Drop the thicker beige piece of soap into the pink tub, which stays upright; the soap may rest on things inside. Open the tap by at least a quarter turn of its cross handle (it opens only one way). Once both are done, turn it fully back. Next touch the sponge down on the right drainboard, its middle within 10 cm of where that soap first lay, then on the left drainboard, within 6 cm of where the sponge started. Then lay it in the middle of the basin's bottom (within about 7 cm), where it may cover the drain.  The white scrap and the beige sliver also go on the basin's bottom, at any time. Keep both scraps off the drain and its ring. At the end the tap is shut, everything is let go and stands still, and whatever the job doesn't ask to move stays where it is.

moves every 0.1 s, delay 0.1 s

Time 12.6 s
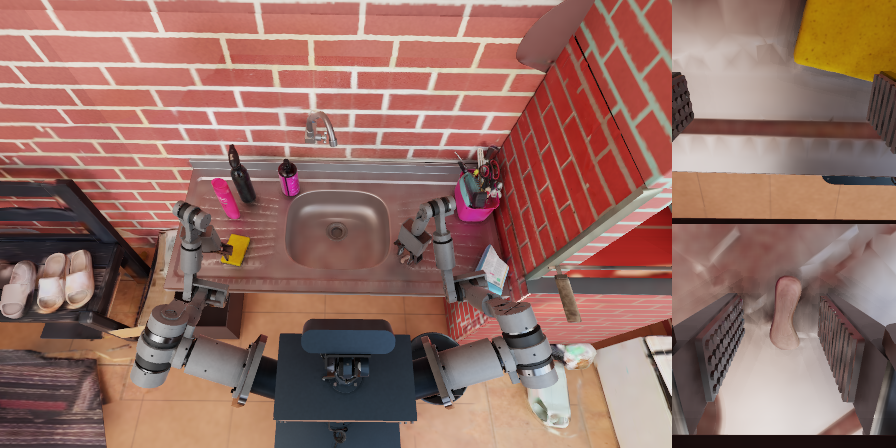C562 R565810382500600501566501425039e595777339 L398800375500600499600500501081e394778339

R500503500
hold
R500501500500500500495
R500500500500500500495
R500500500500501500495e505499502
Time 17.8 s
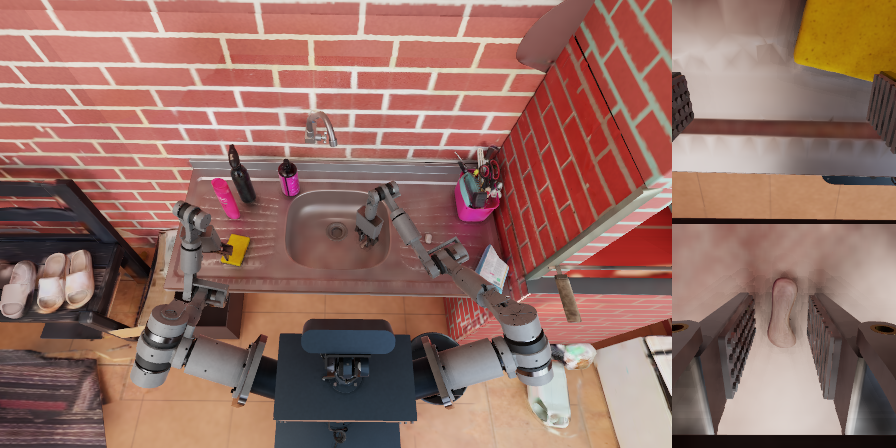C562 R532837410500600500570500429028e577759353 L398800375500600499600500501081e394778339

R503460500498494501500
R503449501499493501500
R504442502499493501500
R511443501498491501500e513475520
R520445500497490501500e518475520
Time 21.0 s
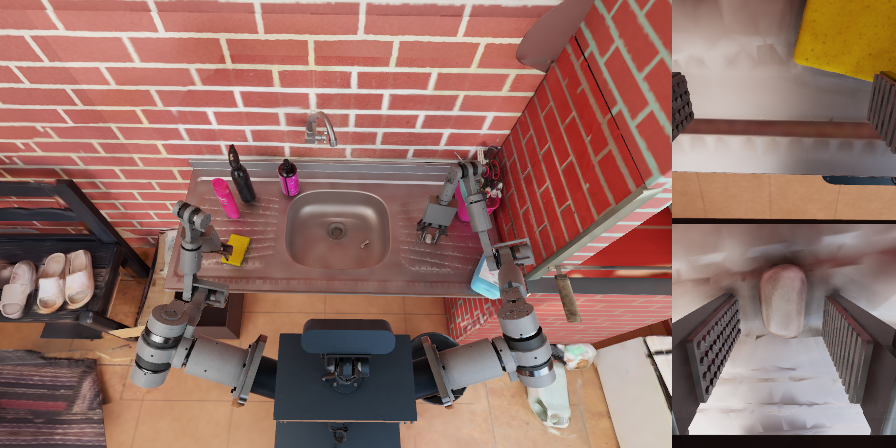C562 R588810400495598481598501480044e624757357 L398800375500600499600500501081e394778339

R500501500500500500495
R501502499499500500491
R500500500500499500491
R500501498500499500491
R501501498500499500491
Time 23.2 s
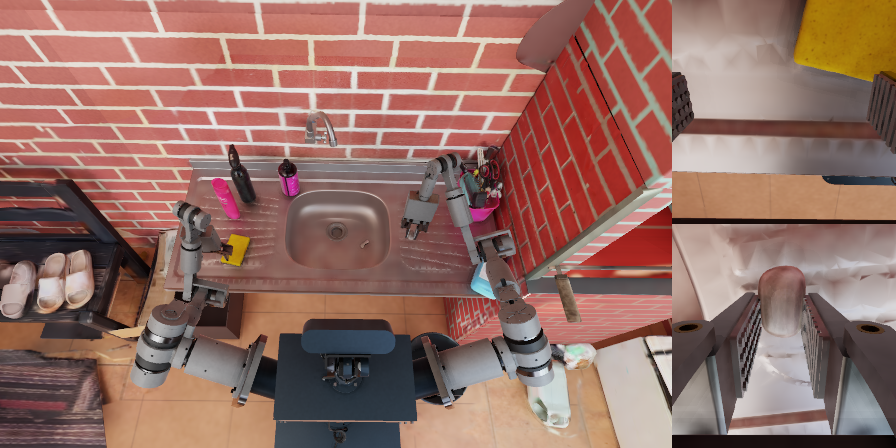C562 R566799398496599484598501481022e608753361 L398800375500600499600500501081e394778339

R433502495503499500500
R435505495
R446519495502499500500e459503490
R459532496e470509486
R476543495
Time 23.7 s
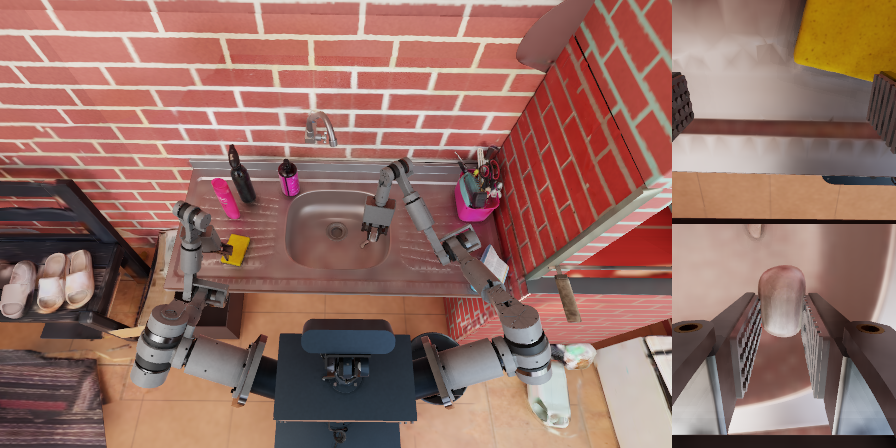C562 R534804397497599489598501482022e584752360 L398800375500600499600500501081e394778339

R489548497501500500500
R495550497
R496549498
R497539498
R498528498
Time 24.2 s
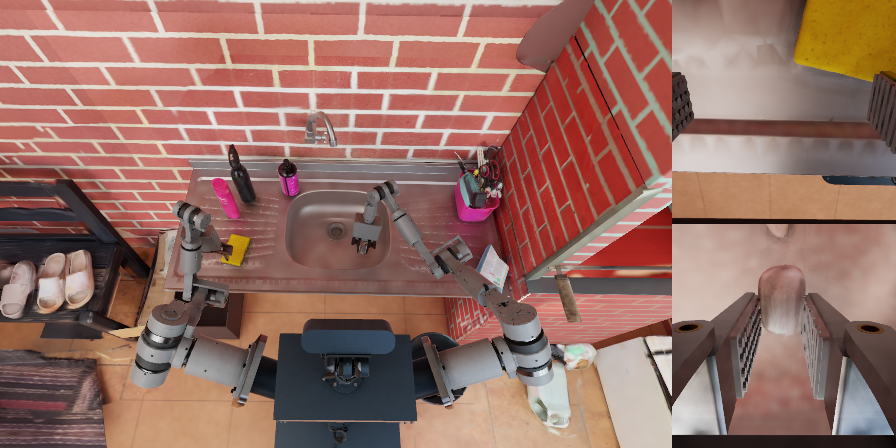C562 R528827397496599490598502481022e581760353 L398800375500600499600500501081e394778339

R500520498e504500501
R500514499e505499503
R502507501500499499516
R501501500500500500516
R500500500500500500513
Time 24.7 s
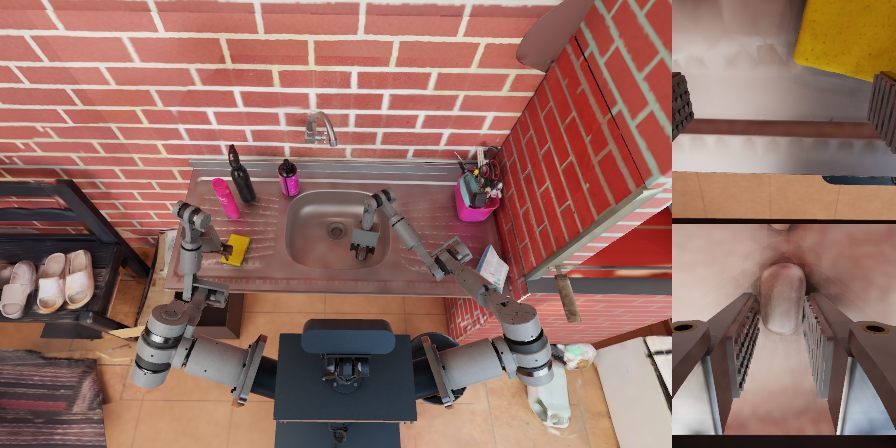C562 R528838395497599489598501482028e581761352 L398800375500600499600500501081e394778339

R500500500500500500505
hold
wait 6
R500493501501501501500
R499486502501502502500
R500469505502505505500
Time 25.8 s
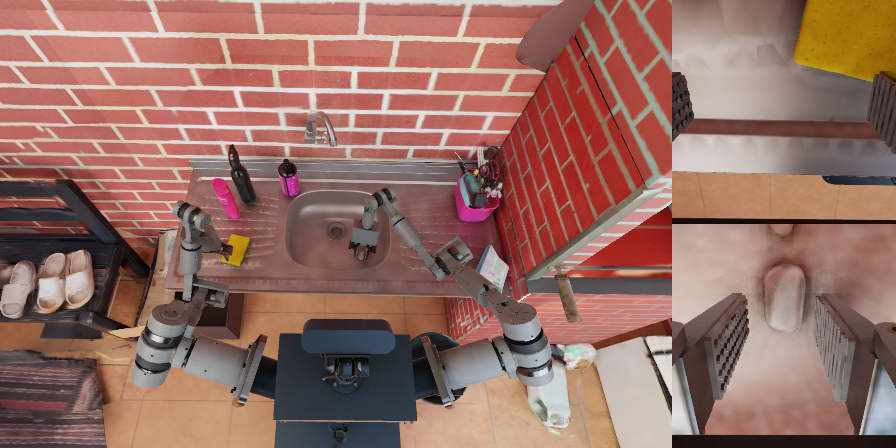C562 R528835396496599491598502481035e582761353 L398800375500600499600500501081e394778339

R500454508503508508500
R500446513504509511500
R498440517504510513500
R498439522502513515505
R497440527501514517505
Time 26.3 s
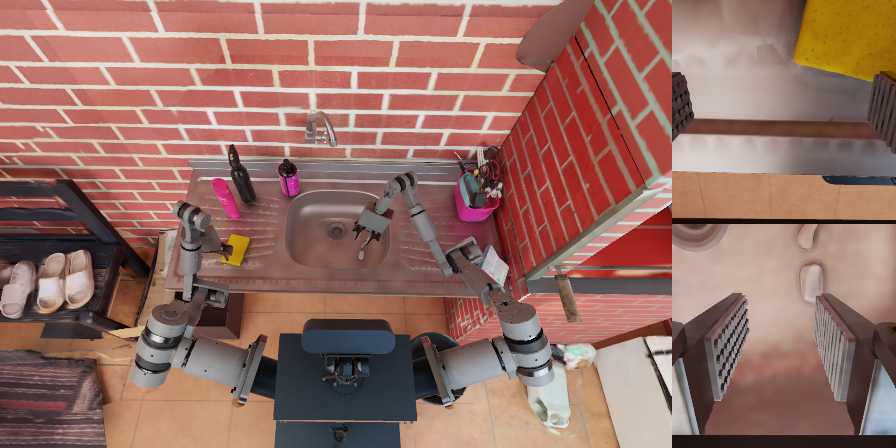C562 R527808402476597497591522465035e589760355 L398800375500600499600500501081e394778339

R495444533501514520509
R494446537500515522507
R494451540498515523511
R494455543498515524508
R493457543497515524512
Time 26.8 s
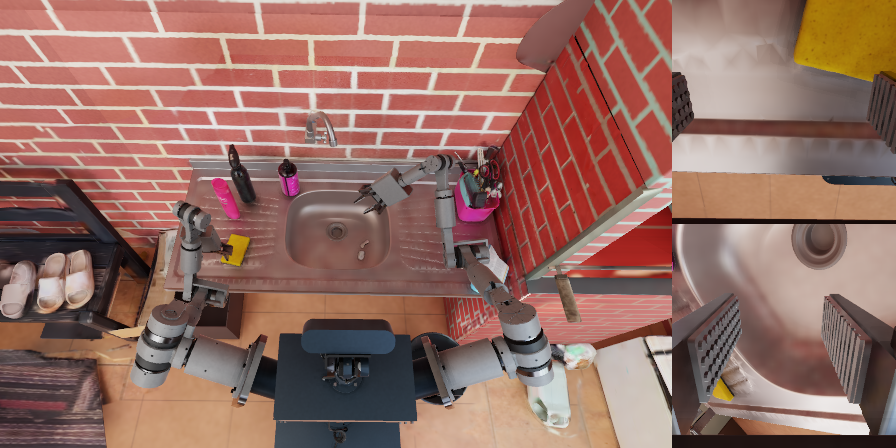C562 R524781419444582507567550445043e592757359 L398800375500600499600500501081e394778339

R493458544497515524508
R492459544497515524511
R492460543496514525508
R485461541496513525511
R479463540496513525508
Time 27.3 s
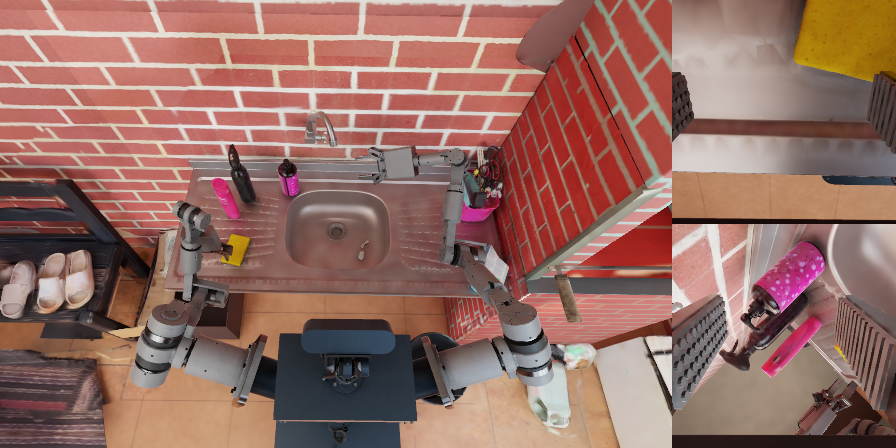C562 R520756446415545527514568428057e588754360 L398800375500600499600500501081e394778339

R469470532495509523507
R463478525495506521500
R471487515497504514500
R480494506498501508500
R491497502499500504500
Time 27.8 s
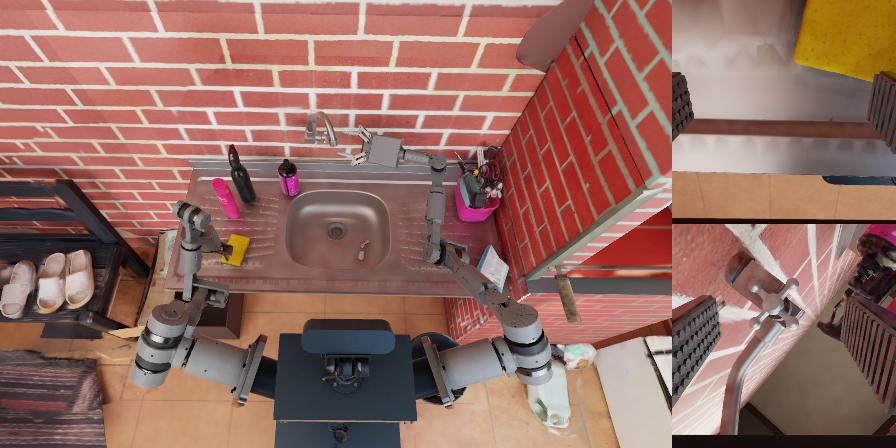C562 R505744460408516537480562424062e577751359 L398800375500600499600500501081e394778339

R497500500
hold
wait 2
R495500502
R490500504
R483500506501500499500
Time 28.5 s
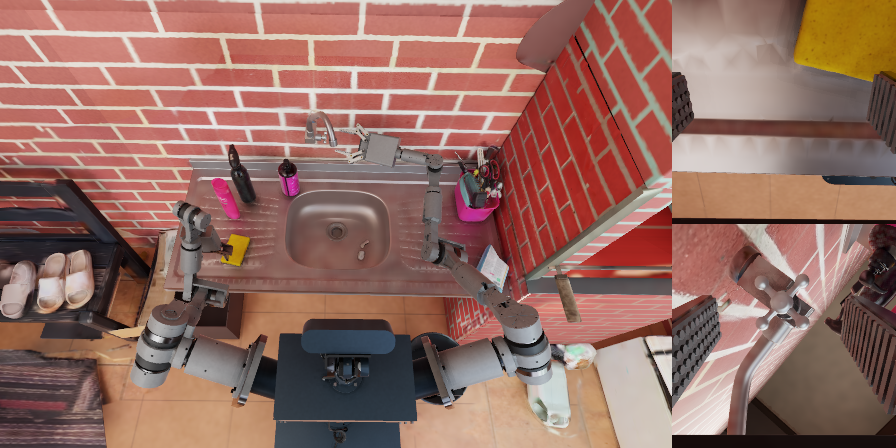C562 R504743461408514537478561424062e575750360 L398800375500600499600500501081e394778339

R477501508
R478500506
R483501505
R487501505e503491505
R489501504e505493505
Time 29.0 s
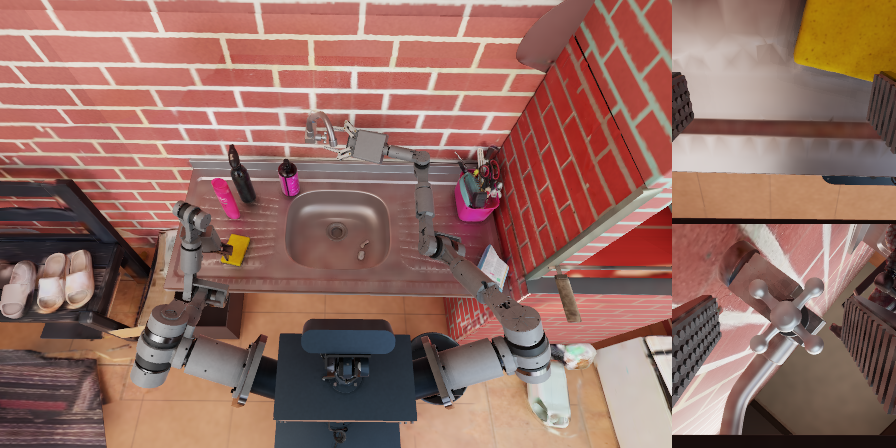C562 R493744465408514537478561424062e572744362 L398800375500600499600500501081e394778339

R494502502501499499495
R498500500501499500495
R501499500500500500495
R501500500500500500493
R500500500500500500493
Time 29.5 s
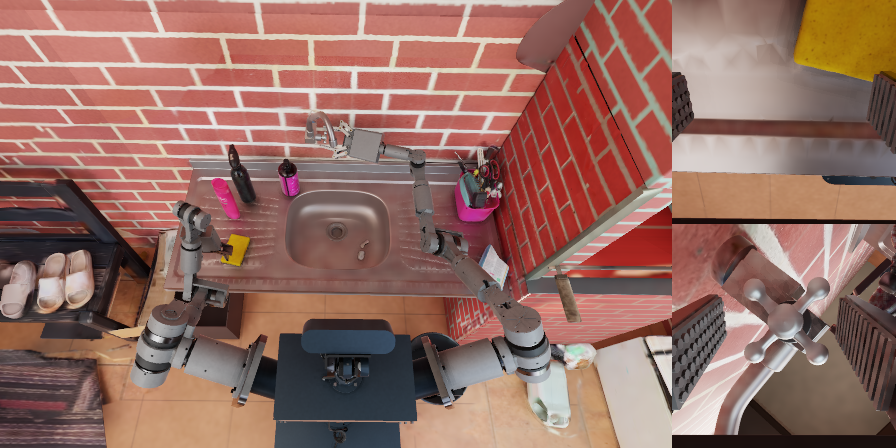C562 R491743466408514537479562425056e573742363 L398800375500600499600500501081e394778339

R499500500499500500493
R500500500500500500493
R500501500500500500493
R500500500500500500493
R500500500500500500493
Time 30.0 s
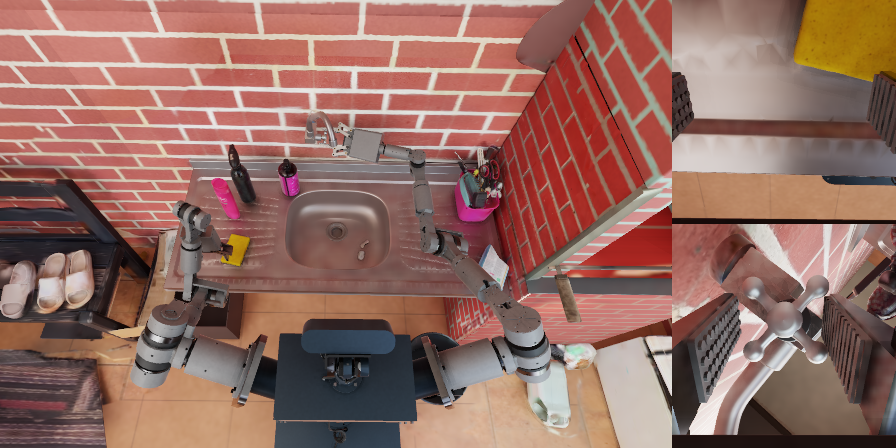C562 R490744466408514537479562424042e573742363 L398800375500600499600500501081e394778339

R500500500500500500493
R500500500500500500493
R500500500500500500493
R500500500500500500495
R500500500500500500495
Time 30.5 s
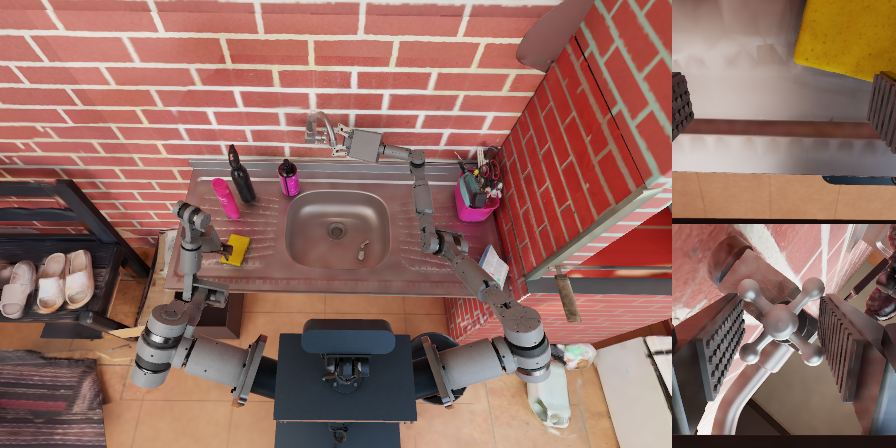C562 R490744466408514536479562424039e573742363 L398800375500600499600500501081e394778339

R500500500500500500507
hold
hold
hold
R500500500505500498500
R500500500509499496500
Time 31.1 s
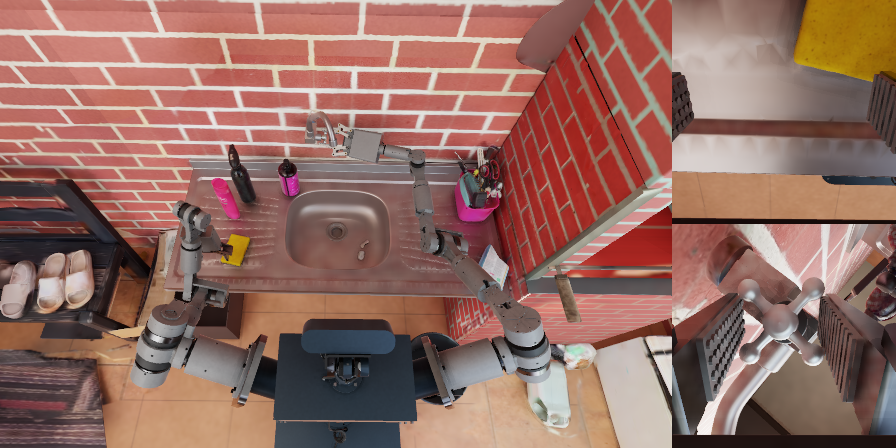C562 R490744466408514536479562424039e573742363 L398800375500600499600500501081e394778339

R500500500520497492500
R500500500529495489500
R500500500534494487500
R500500500538494485500
R500500500539495485500
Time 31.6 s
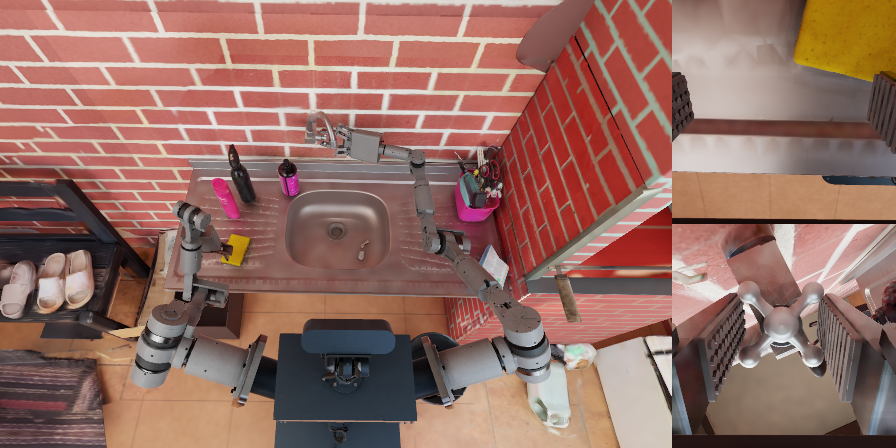C562 R490744466408514537500594465038e575742364 L398800375500600499600500501081e394778339

R500500500539494486500
R500501499539494485507
R501500500539495485500
R500500500538494485507
R500501500538494485500
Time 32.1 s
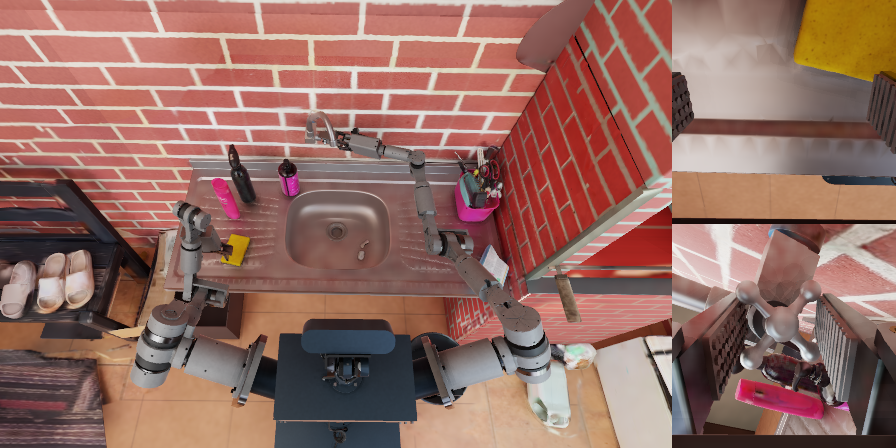C562 R490744465408513537527590534036e577744363 L398800375500600499600500501081e394778339

R500500500535495486507
R500500500531495488500
R500500500522496492500
R500500500512498495500
R500500500506499497500
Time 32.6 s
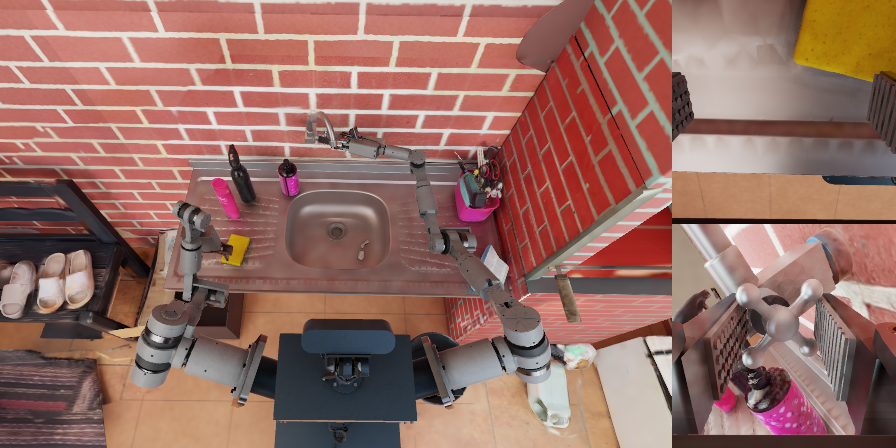C562 R490744465408513536538545581035e579743364 L398800375500600499600500501081e394778339

hold
hold
hold
R500500500496501502500
R500500500492502503500
R499500499481503508500
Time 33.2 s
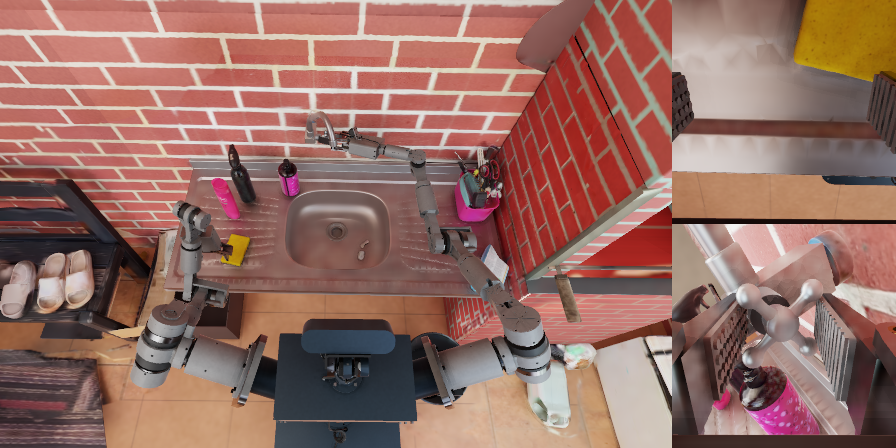C562 R490744465408514536539543582035e579743364 L398800375500600499600500501081e394778339

R500500500471504511500
R500500500466505513500
R500499501462506515500
R500500500461506515500
R499499500461506515500
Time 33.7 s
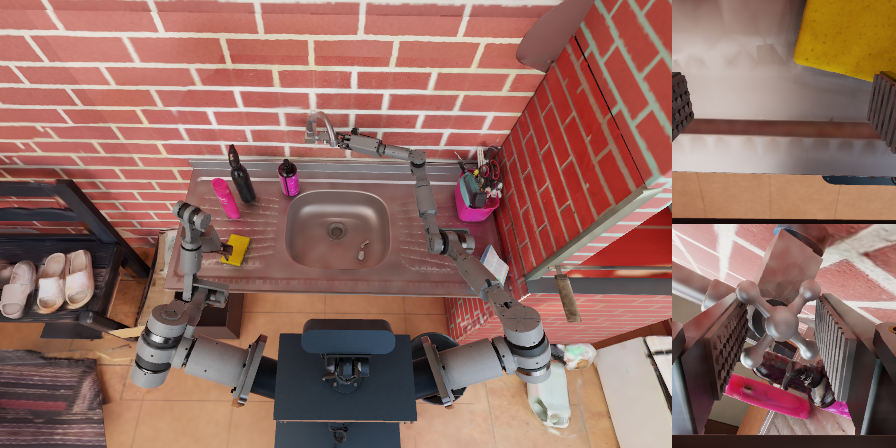C562 R491744465408514537528590535036e578743364 L398800375500600499600500501081e394778339

R500499500461506515500
R500499500461506515500
R500500500462506515500
R499499500463506515507
R499499500470505512500
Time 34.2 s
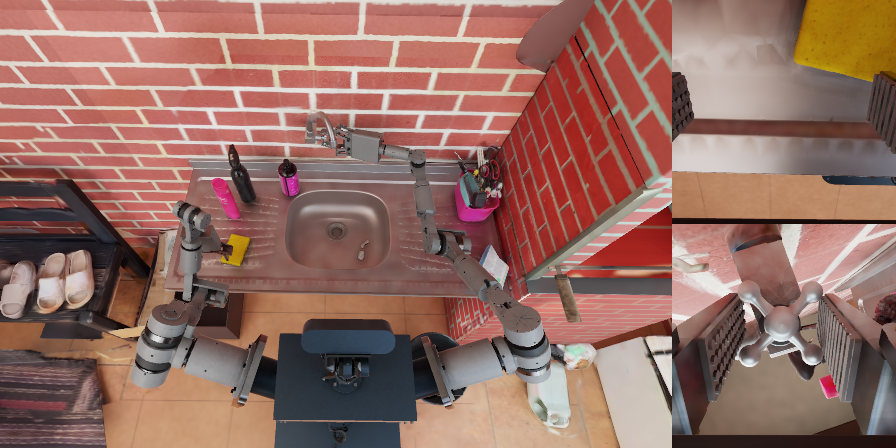C562 R491744466408514537502595468038e575743363 L398800375500600499600500501081e394778339

R500500500477503509500
R500500500481502507500e504499502
R500499500483502506500e504501501
R500501500484503506500
R500500500484503507500
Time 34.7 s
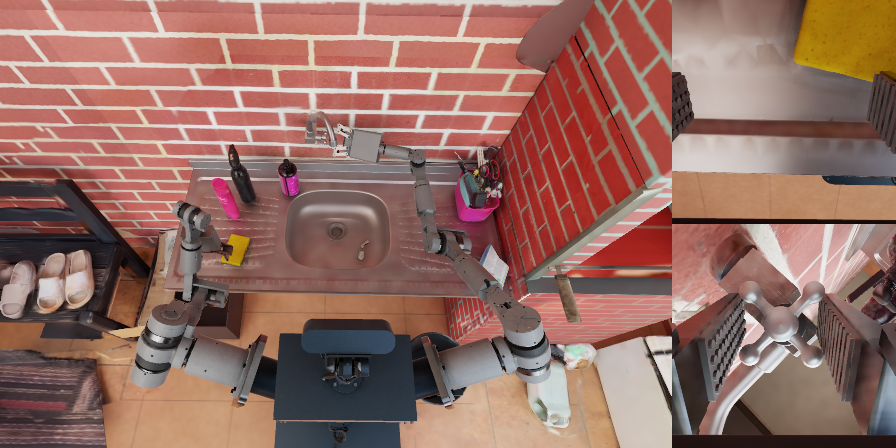C562 R491744466408515537482567428038e575742364 L398800375500600499600500501081e394778339

R500500500487502505500
R500499500485502506500
R500499500485502506500
R500500500485502506500
R500500500485502506500
R500500500485502506500
R500500500485502506526
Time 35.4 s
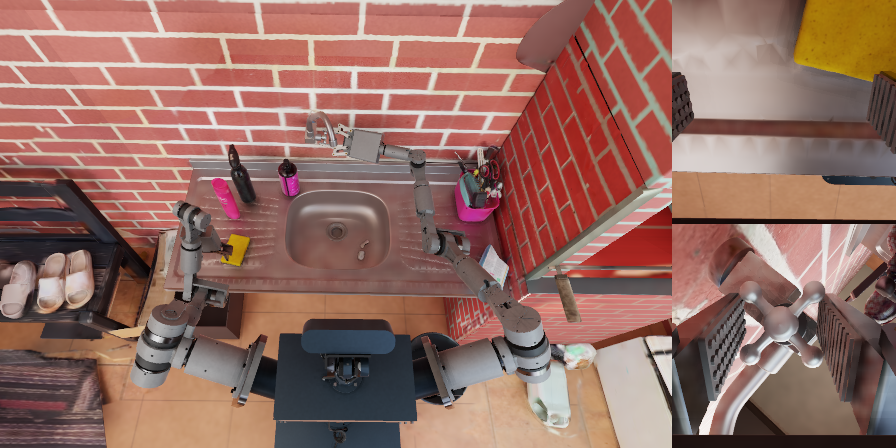C562 R491744466408515537480564425038e575742363 L398800375500600499600500501081e394778339

R500500500485502506526
R500500500503500499518
R500500500506499497505
R500500500506499497500
R500500500507499498500
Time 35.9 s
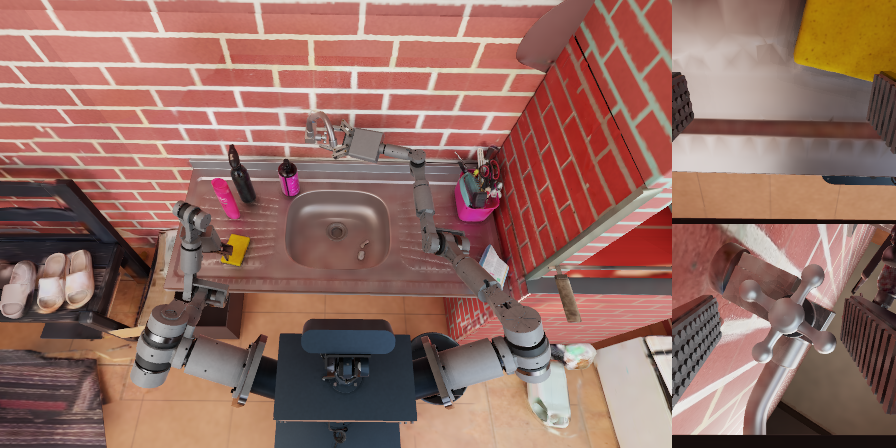C562 R490743466408514537473545415062e575742363 L398800375500600499600500501081e394778339

R500500499507499498500
R507499497506499497500
R514498495506499498500
R528497490508499497500
R539495485510499496500
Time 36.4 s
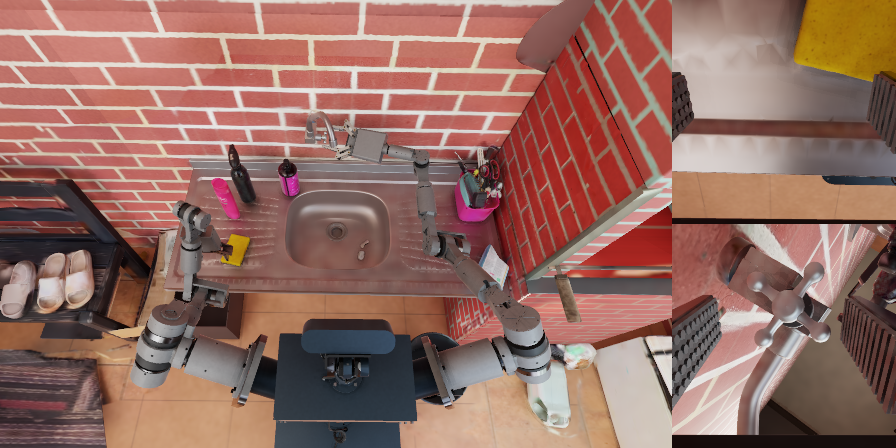C562 R495742464408514537476553419062e576745362 L398800375500600499600500501081e394778339

R532497490509499497500
R521498494507500497500
R510499497504500498500
R502501499e507503500
Re505502500
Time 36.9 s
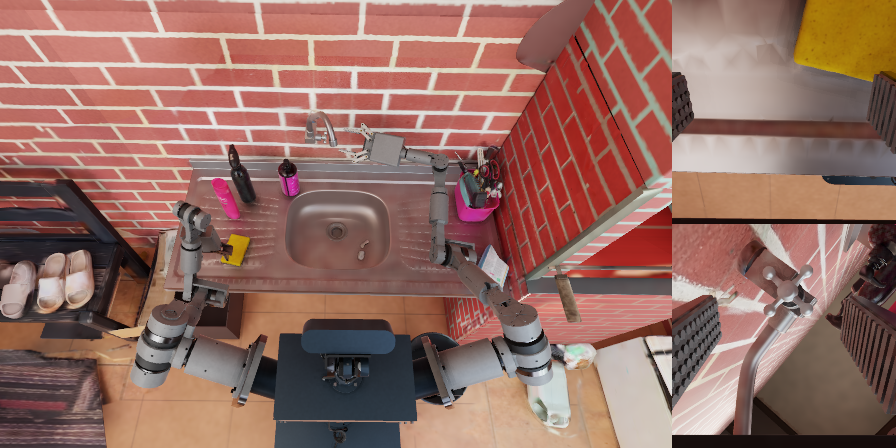C562 R507741460408514537478561424062e582753360 L398800375500600499600500501081e394778339

hold
hold
hold
hold
hold
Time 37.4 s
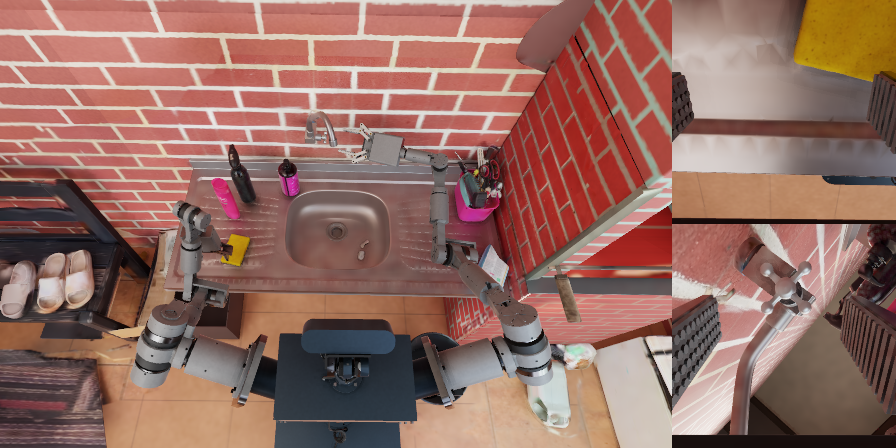C562 R506741459408514537479562424062e583753360 L398800375500600499600500501081e394778339

hold
hold
L504501505502502500500
L508501509504504499500
L515501513508508499500
L522501518512511499500
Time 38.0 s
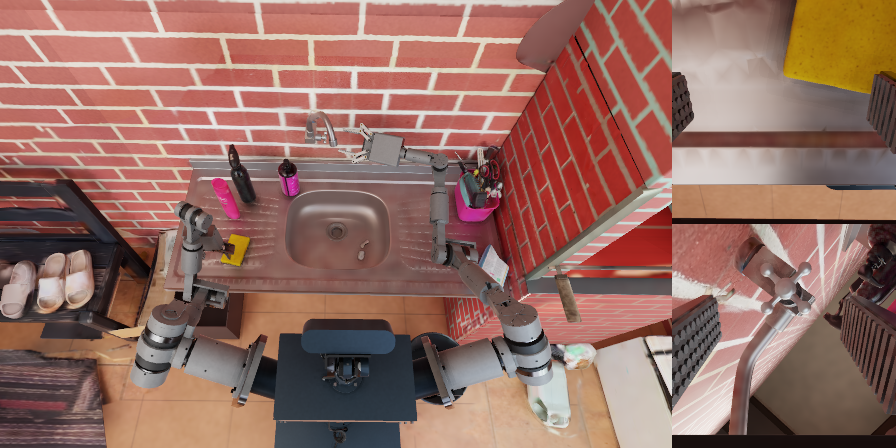C562 R506741459408514537479562424062e583753360 L401800378501600503600499496081e394779338

L522501514514511499500
L519500510515509500500e490510480
L512500506510506500500e490507484
L506501501505504500500
L503500501503502500500
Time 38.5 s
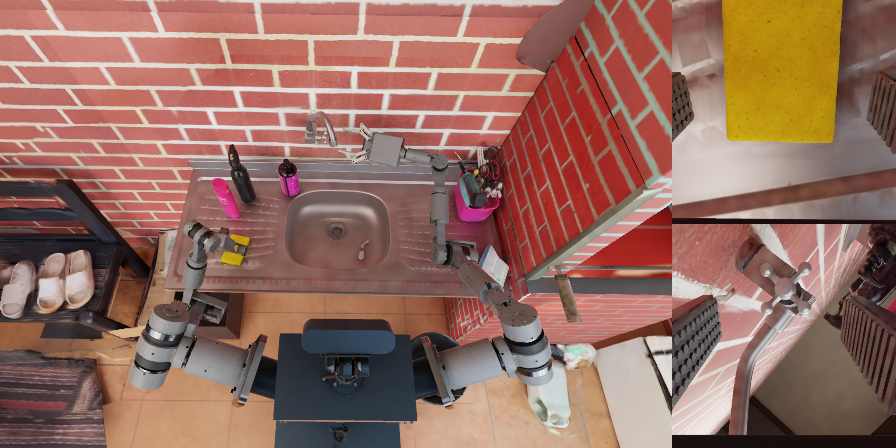C562 R506741459408514537479562424062e583753360 L411800384505597525598500479081e392783330

hold
hold
hold
L499507499
L499514499
L499518498499501500500
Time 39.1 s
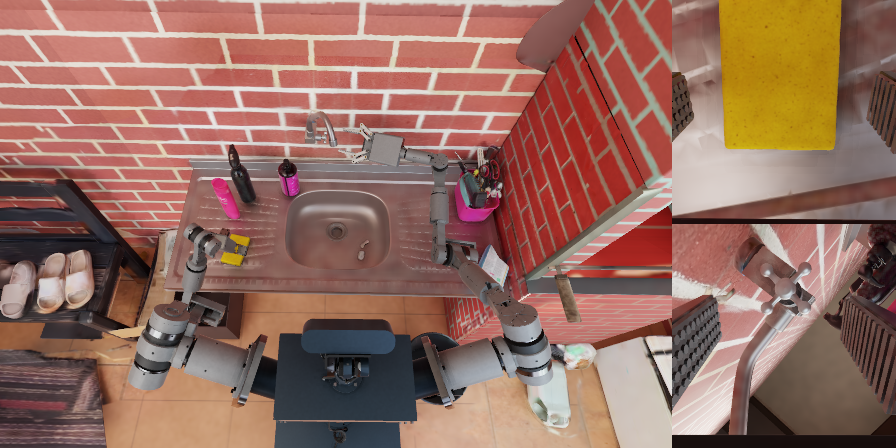C562 R506741459408514537479562424062e583753360 L411802384506596527598500478081e391784328

L499519498
L498516498
L499513498
L500507499500501500495
L500502499500501500495
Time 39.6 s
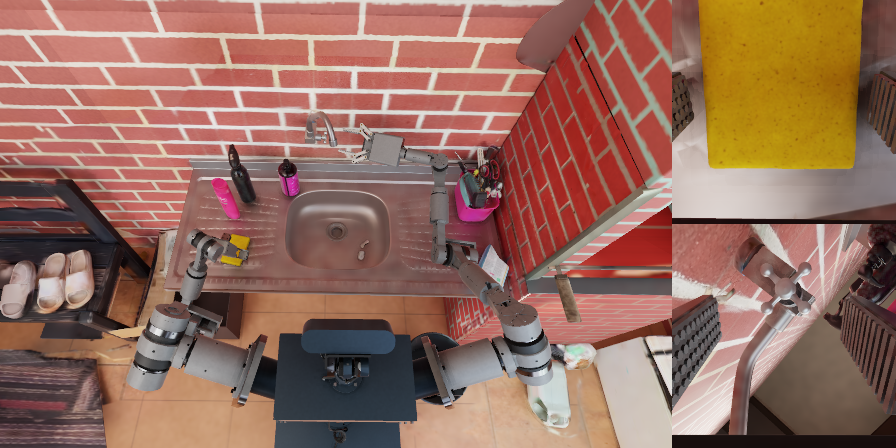C562 R506741459408514537479562424062e583753360 L411809384506596527597500477081e388787321

L499500500500500500494
L500500500500500500494
L500500500500500500494
L500500500500500500494
L500500500500500500494
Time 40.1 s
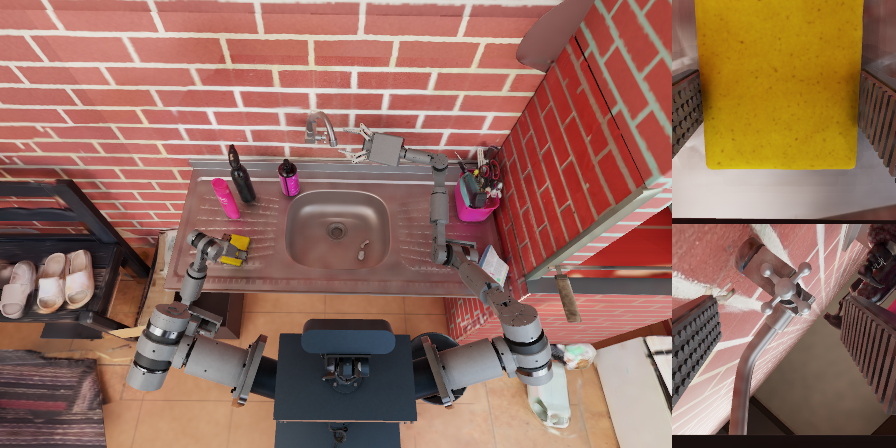C562 R506741459408514537479562424062e583753360 L411810384506596527597500477069e388787320

L500500500500500500494
L500500500500500500494
L500500500500500500494
L500500500500500500495
L500500500500500500495
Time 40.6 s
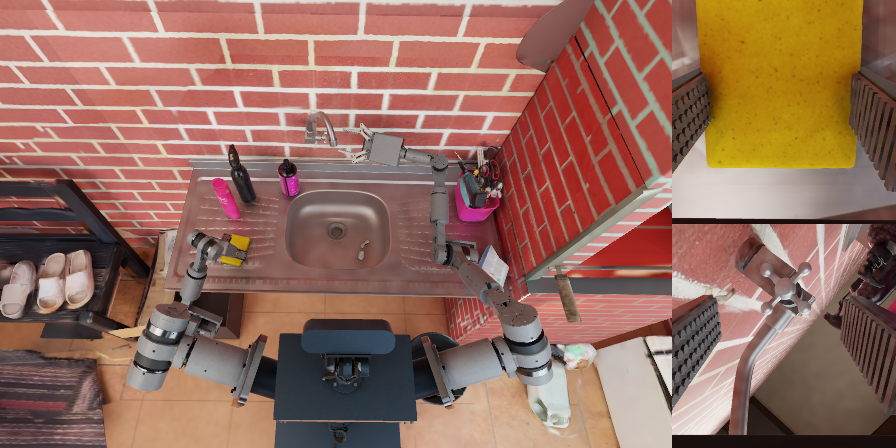C562 R506741459408514537479562424062e583753360 L411810384506596527597500477062e388787320

L500500500500500500507
hold
hold
hold
L500494501
L500487502
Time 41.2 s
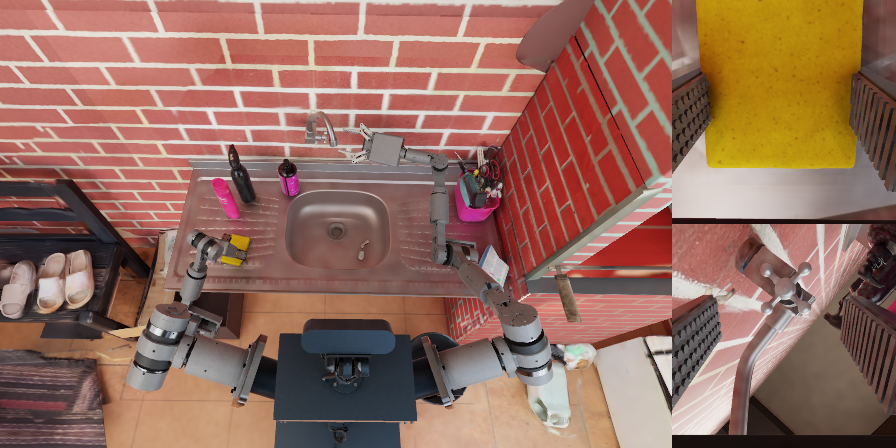C562 R506741459408514537479562424062e583753360 L411810384506596527597500477063e389786322

L511478508500502501500
L522471512500504501500
L540474517501509501500
L554481519501512501500
L560487515503514499500
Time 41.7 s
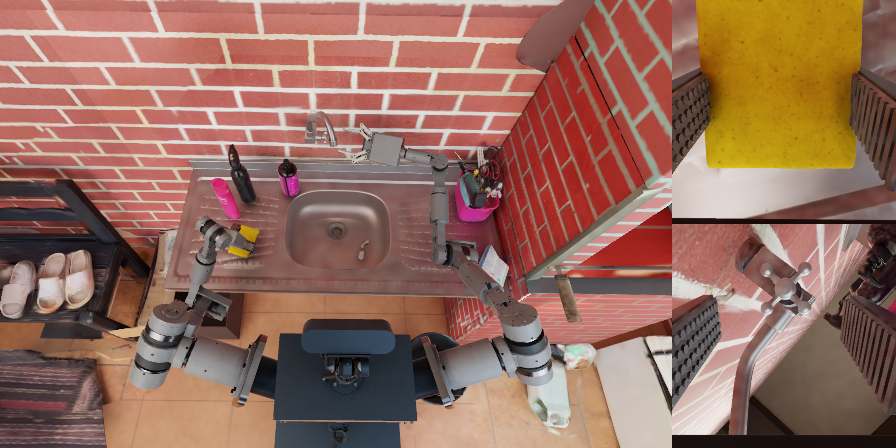C562 R506741459408514537479562424062e583753360 L419799388506596526595502470063e396781334

L562490512505515498500
L562496506506516496500
L563498504508516494500e506502497
L562500502509516494500e501502496
L561501501509517494500
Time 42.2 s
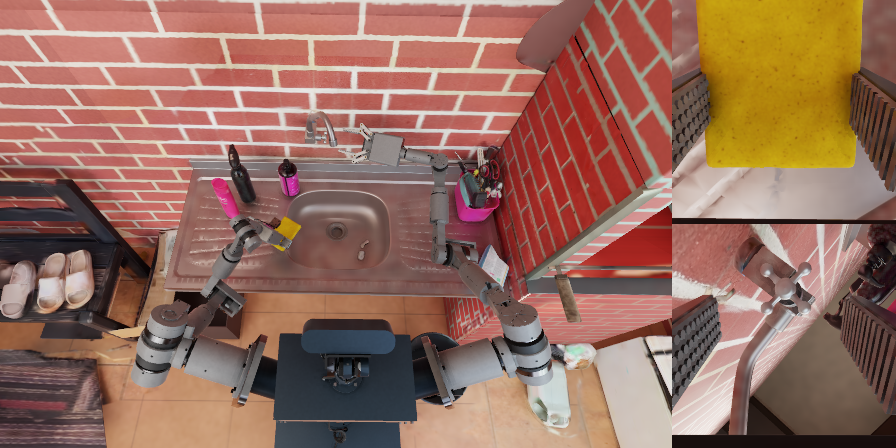C562 R506741459408514537479562424062e583753360 L454795393520593532583501445063e408779339

L562501499507516494500
L562501497506515495500
L562501494505515497500e504492511
L561502492504515498500e503487517
L559502492503516499500
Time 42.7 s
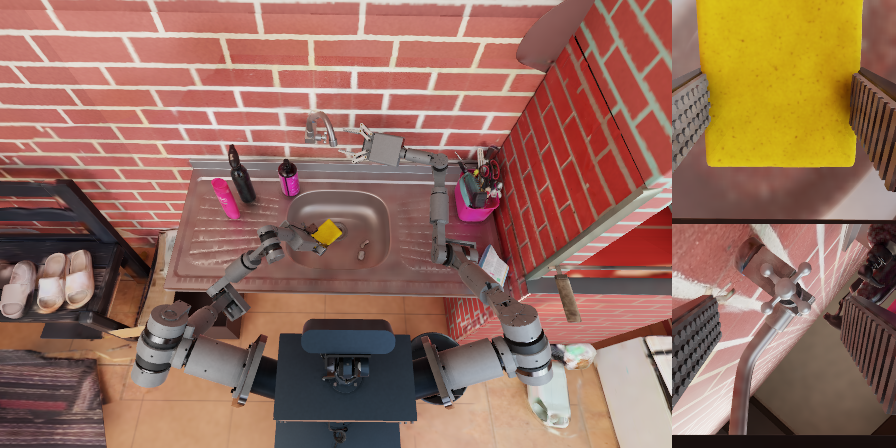C562 R506741459408514537479562424062e583753360 L492795392542584534560502420063e413778340

L560502489501515499500
L560501487500514501500e524478521
L560501485499514502500e524472526
L559500487500514502500
L560500485499514502500
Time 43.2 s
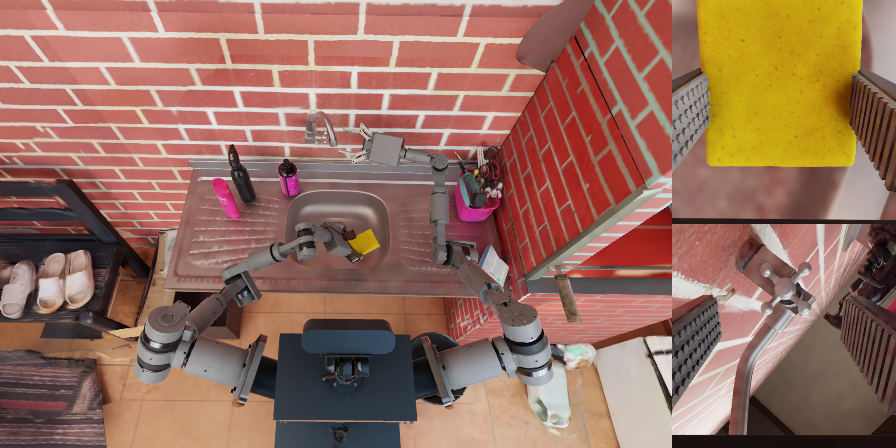C562 R506741459408514537479562424062e583753360 L524797385549584521536502407063e426767349

L561500484499514502500e538466516
L561500484499514502500e538461515
L553501487500513503500
L548502487499511502500
L530514493499507505500
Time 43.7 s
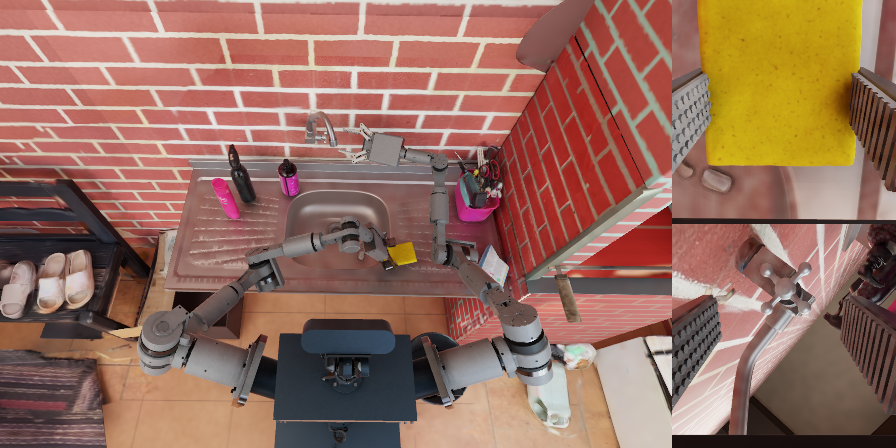C562 R506741459408514537479562424062e583753360 L555798376550586505511500401063e446750355

L510527501501503509500e521454510
L503525502501501508500
L498522504501500507500
L499517502500500505500
L498514502501500504500
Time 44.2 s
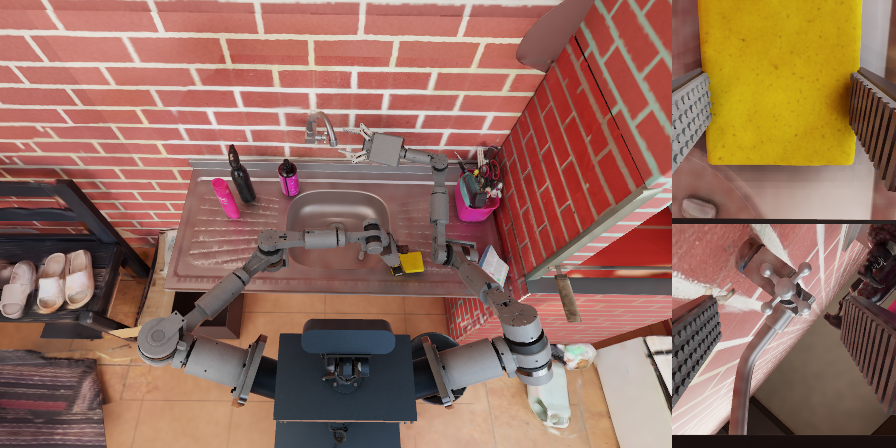C562 R506741459408514537479562424062e583753360 L561809375540592502507499400063e456732358

L499507502
L499502502e503492500
L499501501e502495500
hold
L498501500
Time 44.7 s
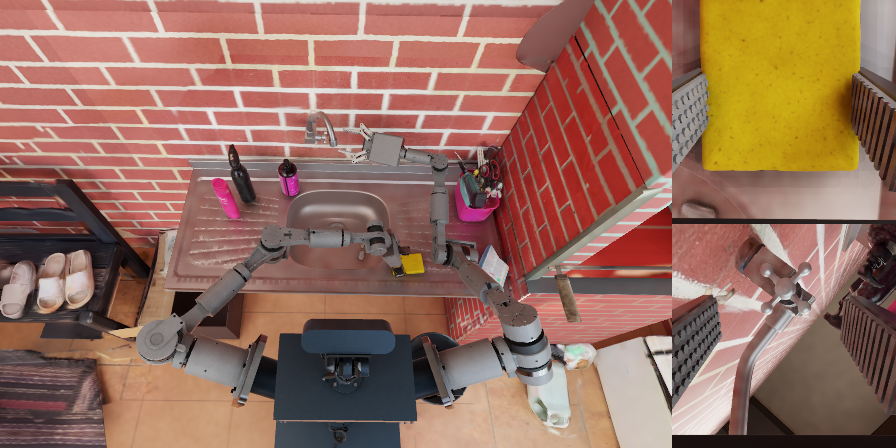C562 R506741459408514537479562424062e583753360 L562811375539592503506500400063e459726358

L499501500
hold
L499502499
L498502500
hold
L499494500
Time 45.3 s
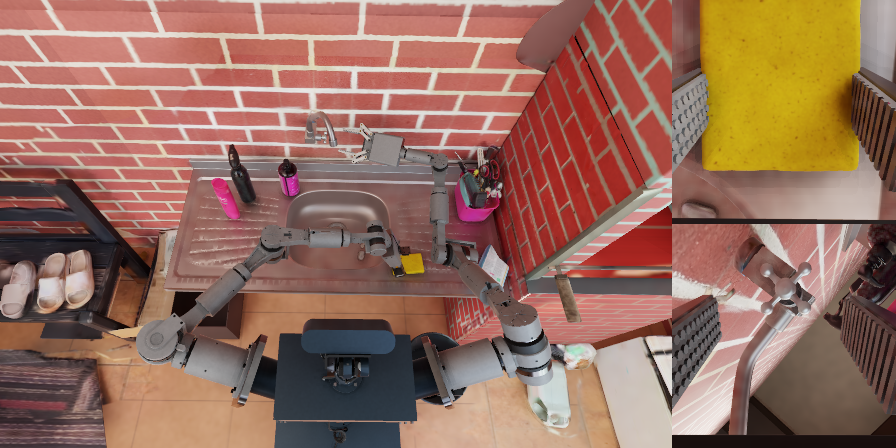C562 R506741459408514537479562424062e583753360 L562811375539592503506500400063e459726358

L499486500
L494473502
L489462504500499500500
L470471511499496500500e467479523
L452486516499494500500e449488528
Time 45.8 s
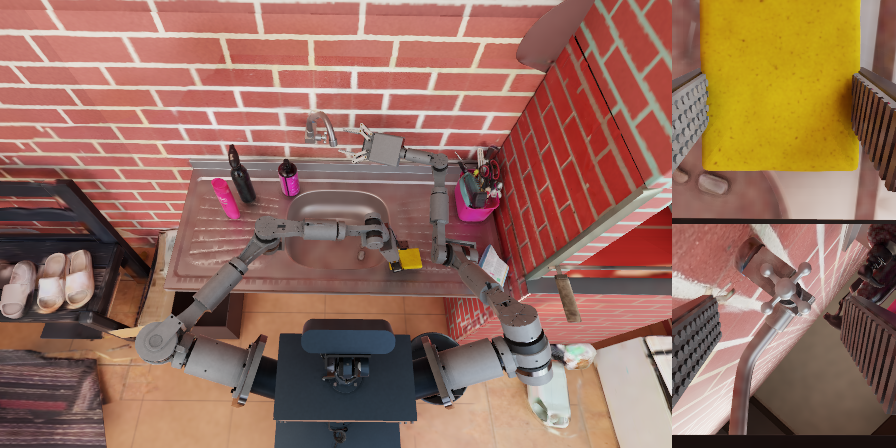C562 R506741459408514537479562424062e583753360 L557800376538593503508500400063e453720363

L440494521499493500500
L438497520498493499500
L437498520498493499500
L436498519498492499500
L437498518498492500500e438515503
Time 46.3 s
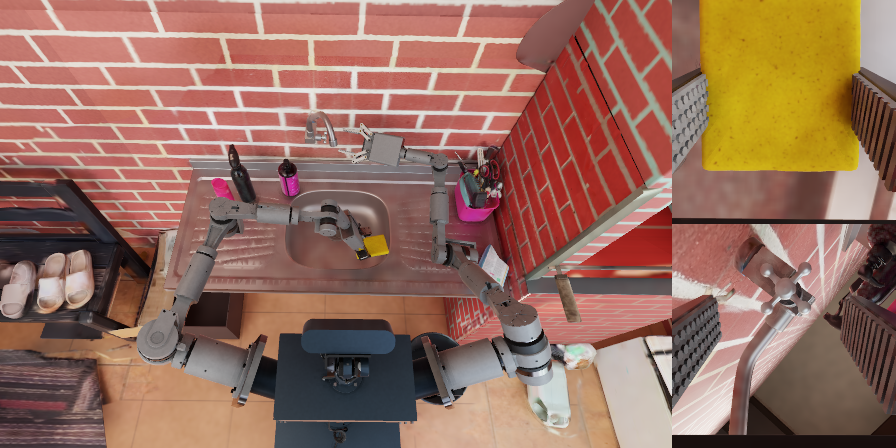C562 R506741459408514537479562424062e583753360 L529797385538593505520497402063e425717374

L437499518498493500500e440518498
L437499514499493499500
L435499513499494500500
L435499510499494500500
L435499507500494500500e443510482
